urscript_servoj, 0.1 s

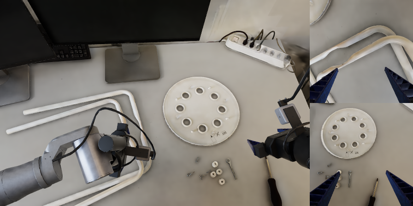R joints 2 -59 -18 -138 -61 84 -72, 348 -317 196, 55 16 -82, 26 -96 -1, 103. L joints -49 55 -57 -116 49 71 122, 371 115 66, 26 -23 -94, -93 20 -31, 103. Camera 151 28 838, 46 -3 -89, -7 -100 0
servoj([0.0362, -1.0286, -0.3158, -2.4099, -1.0732, 1.4591, -1.2640]) # right
rq_move(0) # right
servoj([-0.8618, 0.9539, -0.9916, -2.0330, 0.8567, 1.2349, 2.1247]) # left
rq_move(0) # left

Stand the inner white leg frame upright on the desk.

servoj([-1.0088, 0.9288, -1.2124, -2.0617, 0.7365, 1.2029, 2.1590]) # left
